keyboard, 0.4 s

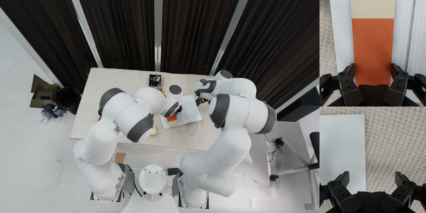R 324 1129 596, -15 99 -4, 96 16 25, 85. L 100 1168 532, 0 100 0, 97 0 25, 64. Camera 1190, 2 89 45, 100 -2 0

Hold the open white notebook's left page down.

R> x1 L> a2 r8 s1 e2 z21
